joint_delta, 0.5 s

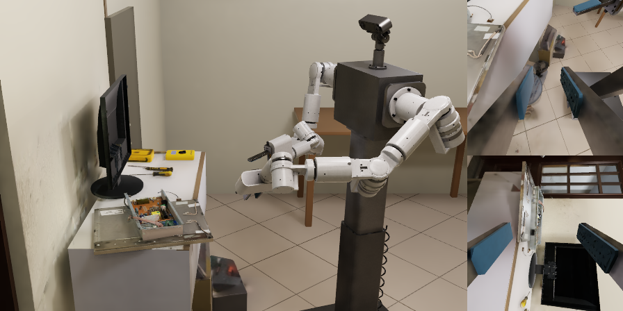R joints -81 100 41 -104 -43 44 -52, 497 21 119, 93 36 -11, 10 4 99, 76. L joints -149 -73 137 -46 87 -76 -102, 563 192 100, 1 -74 -68, -100 -2 0, 31. Torso joints 396. Base. Camera 1132 1752 849, -29 -89 -34, -95 31 0

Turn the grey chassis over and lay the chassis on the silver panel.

R500500500500500500500499 L500500500500500500500499 B524501500
